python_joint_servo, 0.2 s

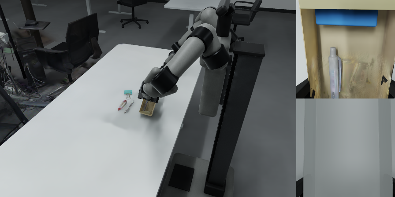R joints -43 73 -77 -90 13 -16 -41, 312 -284 20, 0 50 -87, 100 -1 0, 75. L joints -54 56 -89 -114 27 8 -20, 314 14 93, 7 -69 -72, -100 -2 -8, 70. Camera -34 1058 870, 27 -77 -58, -95 -33 0
right.servo_j([-0.755, 1.278, -1.349, -1.565, 0.227, -0.274, -0.718])
right.gripper.move(0.075)
left.servo_j([-0.946, 0.976, -1.548, -1.989, 0.465, 0.143, -0.343])
left.gripper.move(0.070)

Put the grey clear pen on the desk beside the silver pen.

right.gripper.move(0.068)
left.servo_j([-0.943, 0.979, -1.543, -1.987, 0.467, 0.131, -0.349])
left.gripper.move(0.063)
